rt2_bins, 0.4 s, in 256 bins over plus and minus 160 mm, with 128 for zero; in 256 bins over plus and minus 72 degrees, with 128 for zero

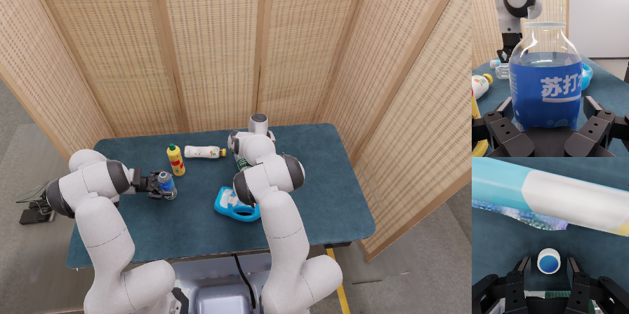R 678 -174 26, 0 0 -100, -97 -25 0, 46. L 494 234 103, 5 -99 -15, -100 -5 0, 85. Camera -158 -45 1252, 57 -2 -82, -3 -100 1

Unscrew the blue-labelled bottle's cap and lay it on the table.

0 128 128 137 128 128 128 116 128 136 133 128 128 128 0
